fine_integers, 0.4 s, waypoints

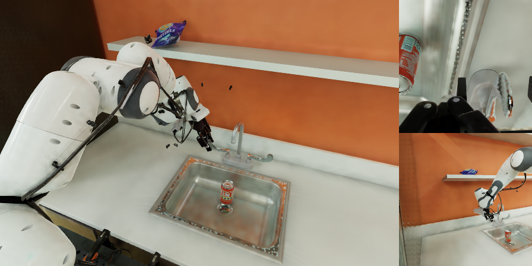R 727 -92 83, 9 -41 -91, 98 21 0, 60. Camera -71 -377 731, 76 32 -56, 39 -92 0
72665,-9179,8309,17408,21609,-3865,5959

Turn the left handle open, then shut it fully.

72477,-9272,8399,17478,21586,-3852,1591
